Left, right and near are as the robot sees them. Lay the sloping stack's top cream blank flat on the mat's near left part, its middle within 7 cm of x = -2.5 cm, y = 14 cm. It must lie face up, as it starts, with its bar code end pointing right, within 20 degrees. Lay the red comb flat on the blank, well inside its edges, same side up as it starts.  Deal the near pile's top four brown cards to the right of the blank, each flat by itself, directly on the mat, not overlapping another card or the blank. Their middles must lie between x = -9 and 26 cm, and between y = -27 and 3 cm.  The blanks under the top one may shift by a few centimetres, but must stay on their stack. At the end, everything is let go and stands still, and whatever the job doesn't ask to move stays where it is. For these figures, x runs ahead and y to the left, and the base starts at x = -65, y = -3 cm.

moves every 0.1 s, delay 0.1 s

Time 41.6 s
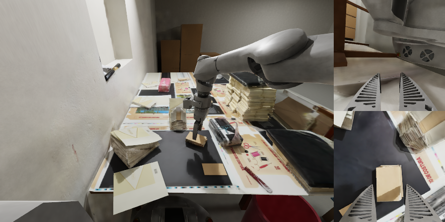C530 R541628400500600501551500586081e568522328 L444685276493564576520576438052e440553174 E500530

hold
hold
hold
R500505500
R500508500500498499500
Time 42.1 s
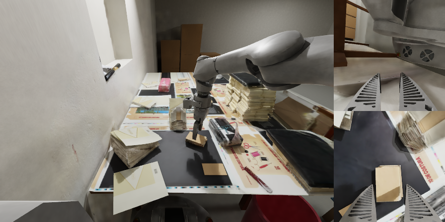C530 R541628400500600501551500586081e567523328 L444685276493564576520576438052e440553174 E500530

R499508500
R498507500500498500500
R499506500500498500500
R500506501500497500500
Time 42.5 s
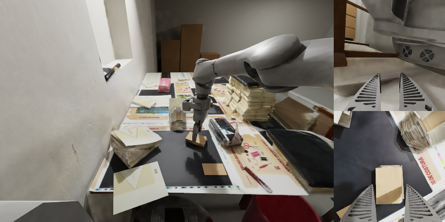C530 R541631400500600500550500587081e567525328 L444685276493564576520576438052e440553174 E500530

R500507500
R499506500
R500503500500499500495
R500501501500499500495
